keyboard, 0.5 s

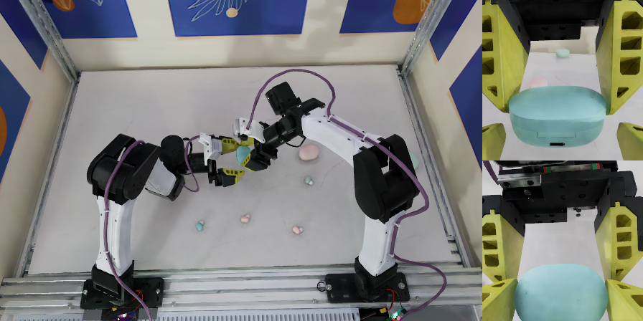R -4 835 509, -71 70 -6, -4 5 100, 60. L -16 858 505, 100 2 9, 9 -3 -100, 75. Camera 959, -1 86 51, 100 2 0

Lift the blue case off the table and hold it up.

R> x5 L> x1
